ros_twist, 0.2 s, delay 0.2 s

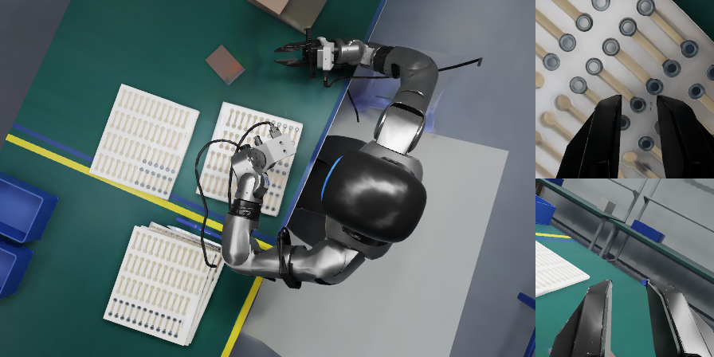R 270 -221 158, 83 53 19, 40 -79 46, 17. L 200 -14 53, -24 -25 -94, -75 66 1, 18. Camera 175 62 1099, 1 -3 -100, -91 -41 0

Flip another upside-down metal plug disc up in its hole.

right_twist: {linear: {x: 0.000, y: 0.000, z: 0.000}, angular: {x: 0.00, y: 0.00, z: 0.00}}
right_gripper: {position: 0.018}
left_twist: {linear: {x: 0.001, y: 0.028, z: -0.013}, angular: {x: 0.00, y: -0.01, z: -0.08}}
left_gripper: {position: 0.018}
